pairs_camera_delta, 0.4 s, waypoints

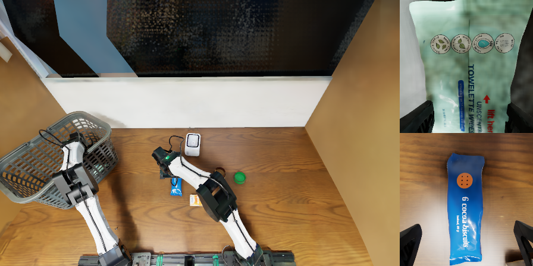R -123 214 908, 1 37 93, 100 -3 1, 96. L -568 177 974, -1 51 86, 83 -47 29, 65. Camera 916, 0 -64 -77

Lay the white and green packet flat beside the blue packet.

R: position x=+0 y=+0 z=+0 grip=+1 | L: position x=-5 y=-47 z=-52 rotation rx=+4.3 ry=+0.5 rz=-2.9 grip=-11
